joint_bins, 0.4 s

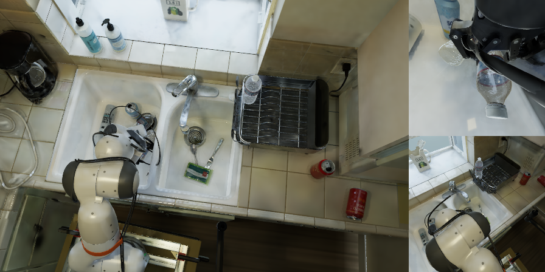R joints 4 32 3 -130 -59 160 71, 510 78 -207, 14 -21 -97, -15 -97 19, 64. Camera 175 -305 1289, 29 6 -96, 21 -98 0

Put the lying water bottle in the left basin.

129 128 127 128 129 129 127 186
